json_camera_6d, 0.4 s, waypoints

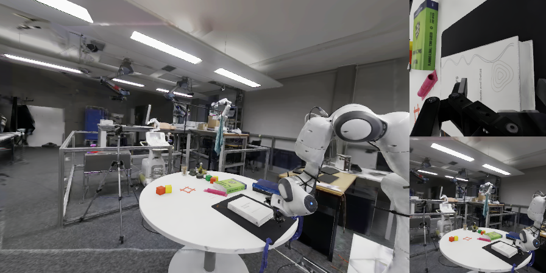R 396 462 952, -20 49 85, 33 85 -42, 88. Camera 548, 8 -99 -7
{"arm": {"position": [0.396, 0.462, 0.952], "rotation": [0.923, -0.194, 0.331, 0.328, 0.847, -0.418], "gripper": 0.088}}

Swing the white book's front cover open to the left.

{"arm": {"position": [0.409, 0.454, 0.981], "rotation": [0.923, -0.188, 0.336, 0.320, 0.860, -0.398], "gripper": 0.088}}
